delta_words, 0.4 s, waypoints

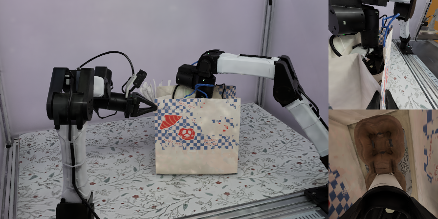R 114 584 1179, -14 99 -5, 21 8 98, 60. L -35 473 1115, 97 21 13, 15 -7 -99, 7. Camera 721, 0 40 92, 100 0 0

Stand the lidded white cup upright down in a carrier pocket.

R right 2 up 12 near 1 tipaway 0 close 11 L right 0 tipaway 0 close 4
